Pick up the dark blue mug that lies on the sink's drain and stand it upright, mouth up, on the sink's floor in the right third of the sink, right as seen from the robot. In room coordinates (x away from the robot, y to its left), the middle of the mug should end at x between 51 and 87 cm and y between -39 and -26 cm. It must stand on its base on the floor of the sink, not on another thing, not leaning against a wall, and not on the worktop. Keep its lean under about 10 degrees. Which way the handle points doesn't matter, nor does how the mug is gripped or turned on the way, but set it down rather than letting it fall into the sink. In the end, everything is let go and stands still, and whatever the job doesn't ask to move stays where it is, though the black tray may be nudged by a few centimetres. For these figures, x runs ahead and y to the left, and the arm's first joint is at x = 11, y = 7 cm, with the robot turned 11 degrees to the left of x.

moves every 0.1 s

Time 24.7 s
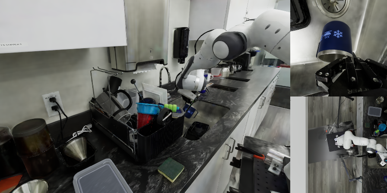C521 R581625517494593536428471563009e590502399

R509489500514481482492
R508491499515481482492
R507494499515481482492
R507497499515480481492
R505499498515480481492
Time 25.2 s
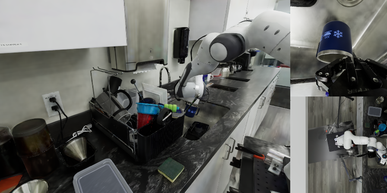C521 R582625517504586552411479541009e586504396

R504501497515480481492
R502502497515481481492
R502500497511486486492
R501500498509488489492
R502498499508489490492
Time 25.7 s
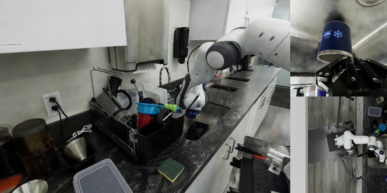C521 R581628516508577564403491522009e582510395

R502498500509488489492
R502499499509489489492
R502498499507491492492
R502496499505494494492
R502493500503495496492
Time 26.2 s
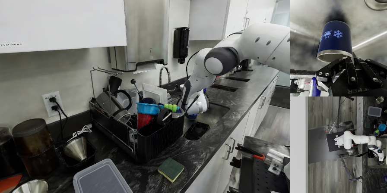C521 R581630515508572569401498514009e580514395

R502491501502496497492
R502490502502497498492
R502490501502497498492
R502492500502498498492
R502494499
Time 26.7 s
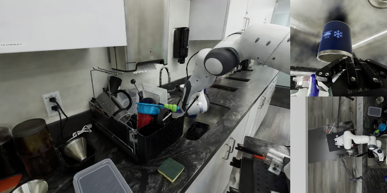C521 R582629516508570571401500512009e580514395

R502496498
R501497498
R500498498
R499498499
hold
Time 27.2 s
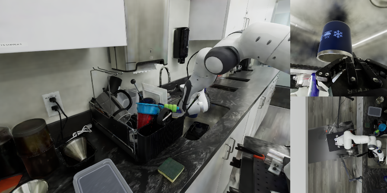C521 R582628516508569571401500511009e580513395

hold
R499502499
R499502499
R498502499
R498502499
R498502500
R499501500
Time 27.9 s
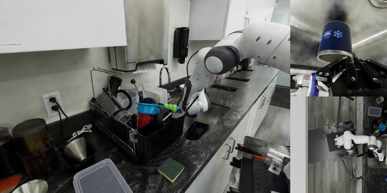C521 R582628516508570571401500511009e580513394

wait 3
R500506501
R500510501
R500514501
R501515501
R501516503
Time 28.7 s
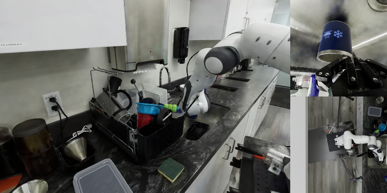C521 R582630514508571570401501511009e580514394

R501516504
R500515506
R499514507
R499511508
R499508509
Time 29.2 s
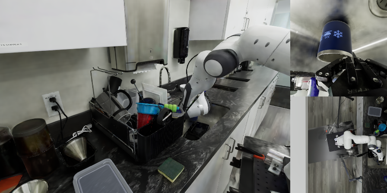C521 R582633514509571570401502510009e580516395

R499506509
R499505509
R500506508
R500506508
R501505507
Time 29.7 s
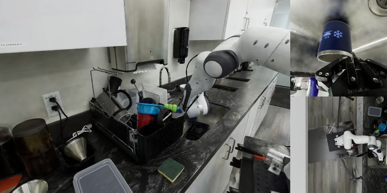C521 R581633515508571570401501510009e580517395

R502505505
R502505503
R503505501
R503505499
R503505499
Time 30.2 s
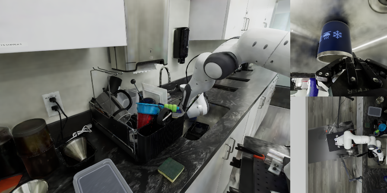C521 R581633516508570571401500511009e580518395

R503505498
R503505498
R503505498
R503505498
R503505498
R503505498
R503504498499500500528
R503503498499500500528
R503501498499500500526
R499497498499500500516
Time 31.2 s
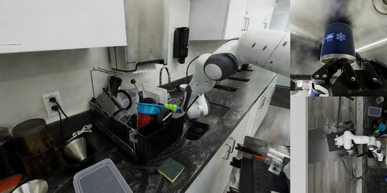C521 R583635516509570571401500512033e581519396

R495490498500499500506
R493485498
R494470498
R495456497
R495442495
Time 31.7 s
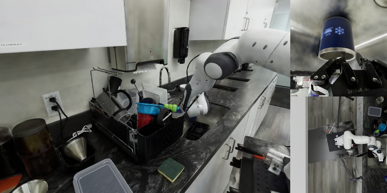C521 R583630519508568573401499512037e581517396

R497434491
R498448485496499499500
R498467481494498498500
R499483479494498498500
R500492479494498497500
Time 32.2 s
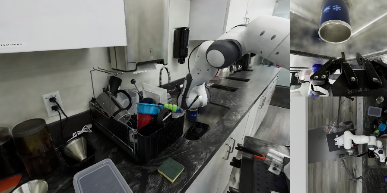C521 R582617520508567574401497513037e581507394

R499495481494498497500
R498495483495497497500
R498493486496498498500
R501493489497499498500
R504496492
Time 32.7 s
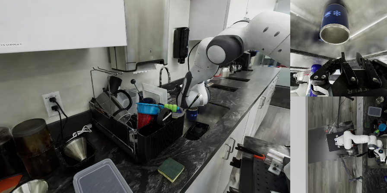C521 R581615516508569572401499511037e581504392

R505499495
R504501498
R502502501
R500502503
R499501504
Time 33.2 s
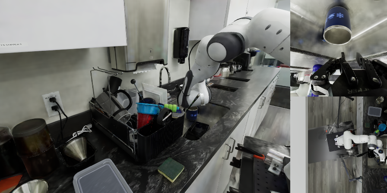C521 R582615515508570571401501511037e581502391

R499501504
R499501504
R499501504
R499501504
R499501504
R499501503
R499502503
R500502502
R500502502
hold
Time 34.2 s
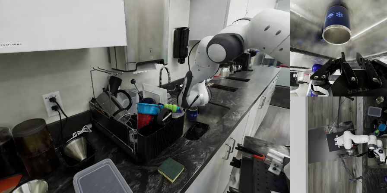C521 R582615516508570571401501511037e580503391

hold
hold
hold
hold
hold
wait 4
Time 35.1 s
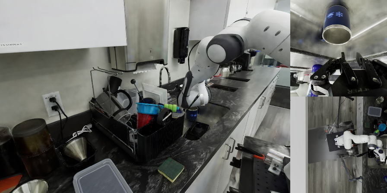C521 R582616516508570571401500511037e580503392

hold
hold
hold
hold
hold
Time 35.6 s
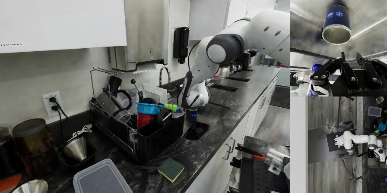C521 R582615516508570571401500511037e580503392

done
